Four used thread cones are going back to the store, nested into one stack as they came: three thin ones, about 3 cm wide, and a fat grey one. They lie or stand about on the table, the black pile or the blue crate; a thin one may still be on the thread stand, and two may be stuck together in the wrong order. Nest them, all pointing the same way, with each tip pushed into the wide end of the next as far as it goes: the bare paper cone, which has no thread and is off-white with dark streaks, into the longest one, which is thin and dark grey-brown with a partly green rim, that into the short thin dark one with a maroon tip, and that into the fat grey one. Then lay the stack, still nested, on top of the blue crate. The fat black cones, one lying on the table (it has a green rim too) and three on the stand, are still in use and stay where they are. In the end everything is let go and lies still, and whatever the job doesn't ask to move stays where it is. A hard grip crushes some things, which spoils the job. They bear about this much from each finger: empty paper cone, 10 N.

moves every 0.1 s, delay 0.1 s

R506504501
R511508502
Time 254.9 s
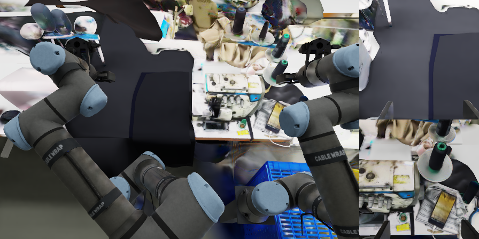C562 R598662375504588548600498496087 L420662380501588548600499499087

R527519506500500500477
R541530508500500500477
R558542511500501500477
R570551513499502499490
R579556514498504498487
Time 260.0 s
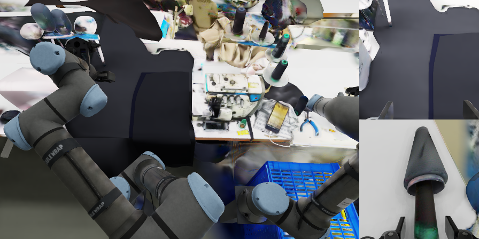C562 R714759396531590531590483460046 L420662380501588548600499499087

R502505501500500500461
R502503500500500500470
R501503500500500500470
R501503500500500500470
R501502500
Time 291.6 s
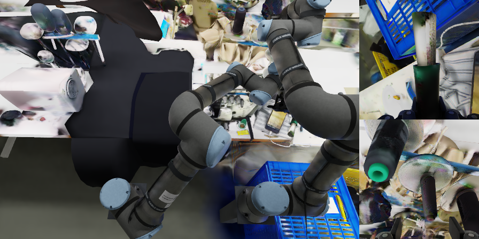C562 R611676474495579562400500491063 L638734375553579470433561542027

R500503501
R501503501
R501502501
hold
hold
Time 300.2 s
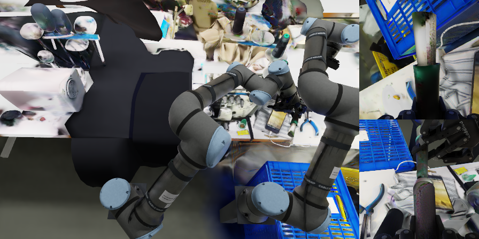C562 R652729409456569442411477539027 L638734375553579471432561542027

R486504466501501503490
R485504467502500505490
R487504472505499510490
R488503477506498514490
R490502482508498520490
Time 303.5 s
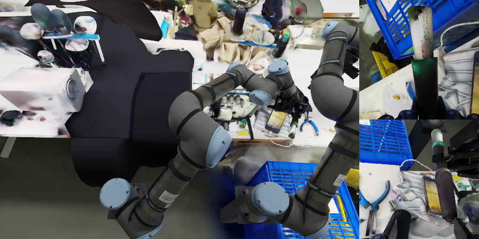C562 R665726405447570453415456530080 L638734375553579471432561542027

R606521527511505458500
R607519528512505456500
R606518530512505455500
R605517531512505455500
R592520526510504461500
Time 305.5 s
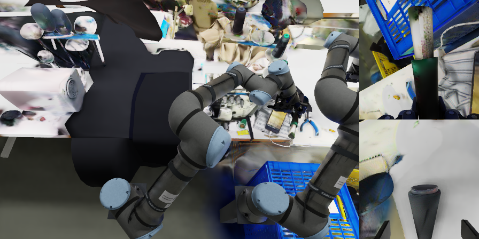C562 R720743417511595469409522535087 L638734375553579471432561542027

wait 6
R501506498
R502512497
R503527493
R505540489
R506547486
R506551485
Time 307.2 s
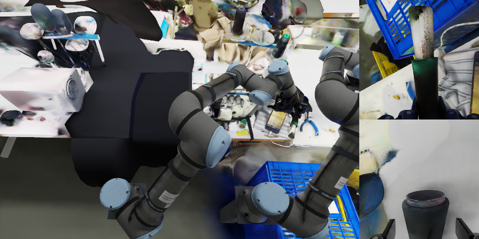C562 R722759412511595470409522535062 L638734375553579471432561542027

R501507497500500500460
R500506497500500500460
R499503496499500500460
R499503496499500500460
R499503496
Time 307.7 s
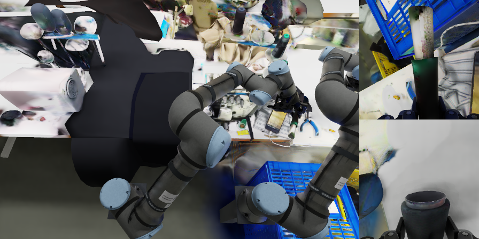C562 R722760412511595470409522535053 L638734375553579471432561542027

R499503496
R499503497
R499503497
R499503497
R499503498
R499502498
R499502498
R499502498
R499503498
R499503498
R499503498
R499499498
R499495498
R498484498
R497474499
R488461503
R479452505501500500490
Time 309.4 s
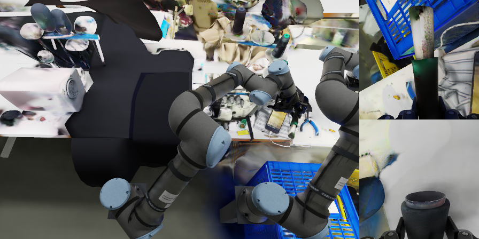C562 R721757411511594469409522534053 L638734375553579471432561542027

R460451508505501503490
R443452511508502505490
R426458511515504511490
R415463512521506516490
R408465513528507522490
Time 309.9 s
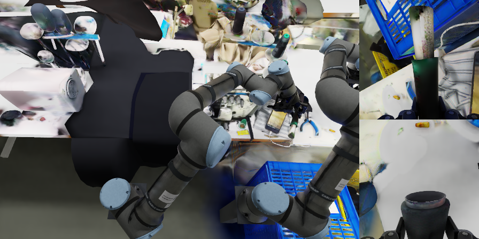C562 R707742414505597477409514538053 L638734375553579471432561542027

R404465514533507526490
R402464516533506528490
R402463517532505527490
R406466512525504522490
R410469506519503518490
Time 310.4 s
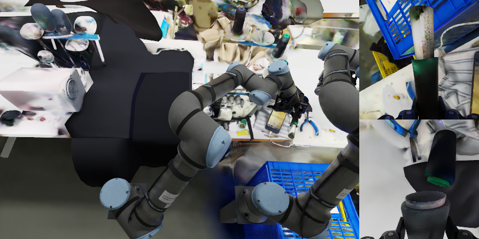C562 R681734420482598507412480543053 L638734375553579471432561542027

R423477496512502511490
R435484487507501507490
R453491483503500504490
R468496482
R481499486
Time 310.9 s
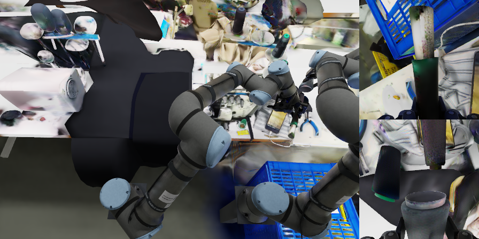C562 R659727420471593520416465541053 L638734375553579471432561542027

R489500490
R494500494
R497500497
R498500498
hold
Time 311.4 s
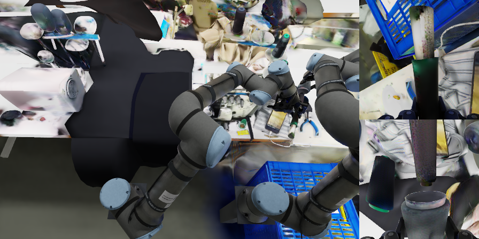C562 R656727417470593520416464541053 L638734375553579471432561542027

hold
hold
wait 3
R499499498501500499490
R497498495502500499490
R493499486
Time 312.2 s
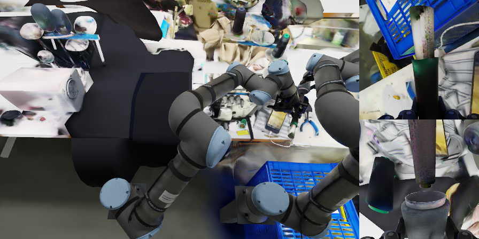C562 R655727416470593521416464540053 L638734375553579471432561542027

R489501477502500499490
R486502469
R484504464
R483505461
R483505461
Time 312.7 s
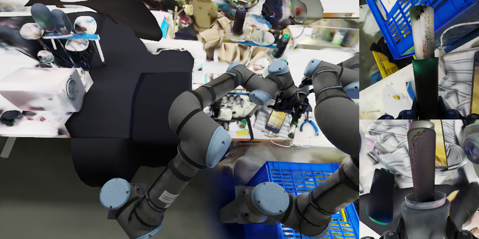C562 R651727410471593522416464540053 L638734375553579471432561542027

R485505464
R487504468
R489504473
R491503477
R493502482
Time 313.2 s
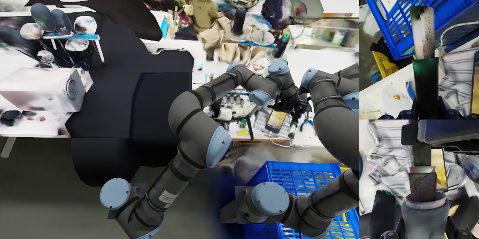C562 R647728400471593523416464540053 L638734375553579471432561542027

R494503485
R496503489
R497504491 L500499503
R498504493 L500499504
R498503495 L500499504
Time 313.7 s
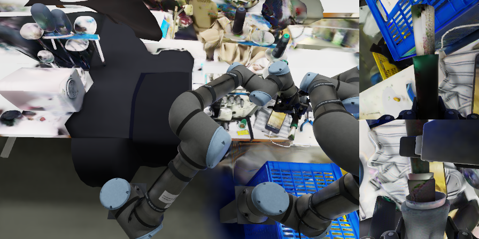C562 R645728397472593524415464539053 L638734374553579470432561542026

R499503496 L500499504
R499503496 L500498504
R499503496 L500498504
R499503496 L500498504
R499503496 L500498504
R499503497 L500498504
R499503497 L500498504
R499503497 L500498504
R499503497 L500498504
R499503497 L500498504
R499503497 L500498504
R499503497 L500498504
R499503497 L500498504
R499503497 L498496504501499499522
R499503497 L497494505501499499522
R499503497 L491486505501500499522
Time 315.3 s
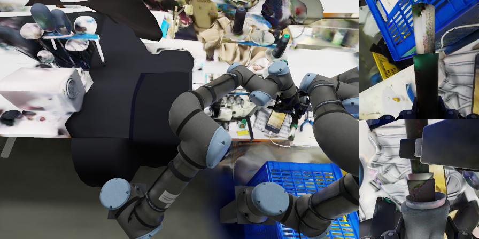C562 R645728396471593524415464539053 L638735374553579470432561542026

R499503497 L484478505501500500522
R502503494 L473472494500502500516
R503504490 L465470482500504500500
R507508476500499499490 L455473467500508500500
R510512464500499498490 L448476454500511500500
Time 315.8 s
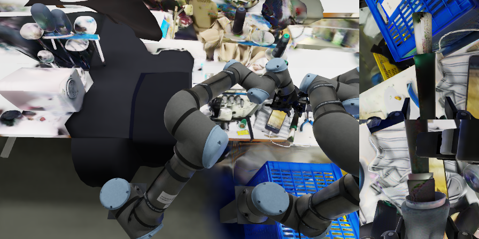C562 R645730395471593522416464540053 L632729374553580470433561543048

R515517447499497495490 L448481451500514500500
R518522434499495493490 L449484451500515500500
R521525423497493490490 L459488461500514500500
R523526417496491488490 L469490470500512500500
R523527413495489487490 L480493481500508500500
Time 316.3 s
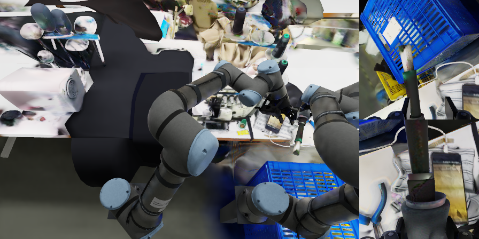C562 R648735378475595520412469537053 L618724361548580463439560551048

R523526411494488486490 L488495489500505500500
R523526410493488487490 L493496495
R523526409492488488490 L496497498
R523526408491487489490 L498497499
R523526407490487490490 L499498500
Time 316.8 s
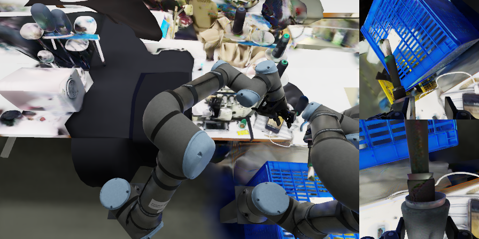C562 R655744349487599510405485527053 L614722358546580460442560555048

R522526407489487491490
R522526407488486492490
R521529408489487494490
R520531409489487495490
R518537416491490496490
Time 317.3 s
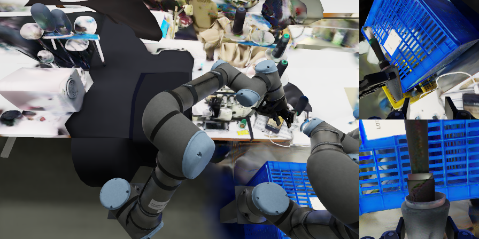C562 R661752321495600497401495514053 L613722358546580460442560555048

R516543422493492497490
R512550437495495498490
R509555451497497499490
R506553467
R504549479
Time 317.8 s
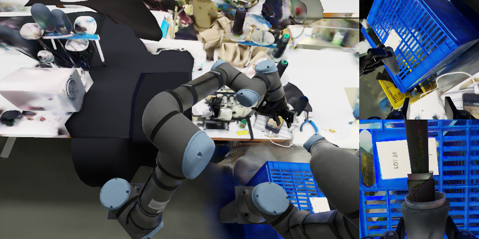C562 R664766301497600491400498508053 L613722358546580460442560555048

R502540488
R501532494
R501523497
R500516499
R500510499
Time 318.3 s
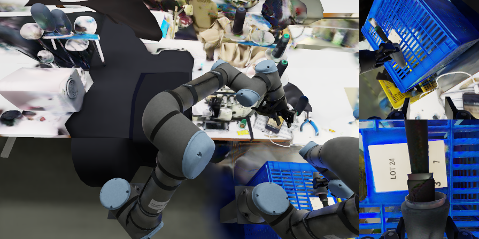C562 R665776298497599490400498508053 L613722358546580460442560555048

R500506499
R500503500
hold
hold
hold
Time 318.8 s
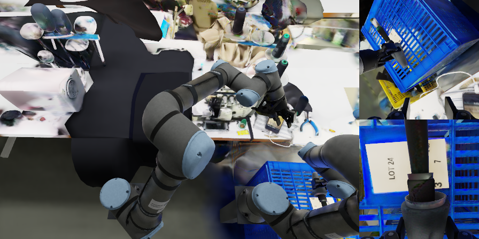C562 R665777298497600490400498508053 L613722358546580460442560555048

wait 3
R500501499
hold
R500501499500500500532
R500501499499500500532
R500498499499500501532
R500496499499500501532
R500489501500500501530
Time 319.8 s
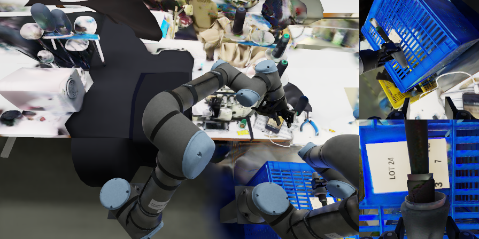C562 R664778298497599490400498508071 L613722358546580460442560555048

R502481503500500500514
R502468504
R502458505
R502446505
R502437505
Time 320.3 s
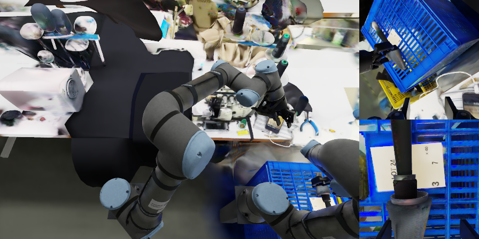C562 R665771299497599490400497508085 L613722358546580460442560555048

R502435504
R501436504
R501447503
R501457502
R501471502
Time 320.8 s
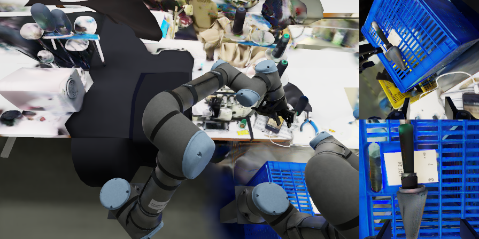C562 R665752300497599490400498508085 L613722358546580460442560555048

R501482501
R501490501
R501494501
R501496501
R501497501
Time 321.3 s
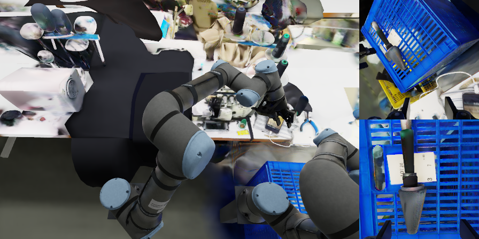C562 R665748300497599490400498508085 L613722358546580460442560555048

R501498501
hold
hold
hold
hold
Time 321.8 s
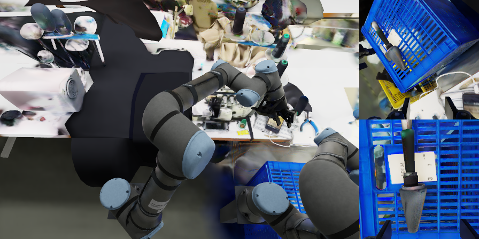C562 R665748300497599490400498508085 L613722358546580460442560555048

hold
hold
hold
hold
hold
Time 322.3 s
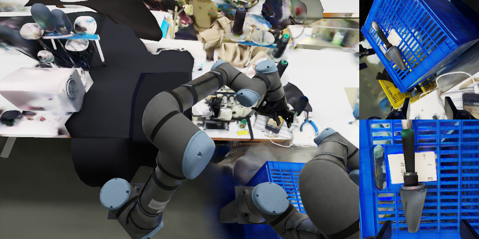C562 R665748300497599490400498508085 L613722358546580460442560555048

hold
hold
hold
hold
hold
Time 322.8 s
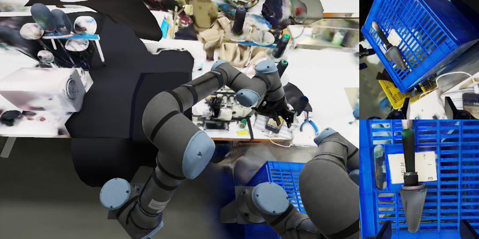C562 R665748300497599490400498508085 L613722358546580460442560555048

done
